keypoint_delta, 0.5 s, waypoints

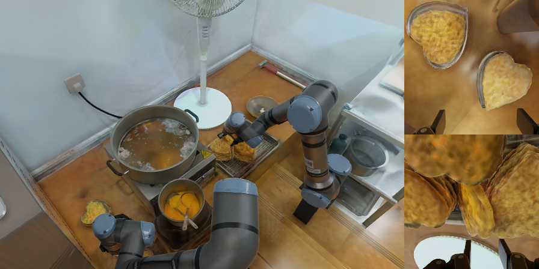R 134 1246 1024, -9 89 45, -79 21 -58, 37. L -316 1196 345, 0 100 -1, 99 0 -12, 87. Camera 1390, 0 78 63, 100 0 0

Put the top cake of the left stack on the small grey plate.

R500519501504500503496502498 L500500500505500499496500501
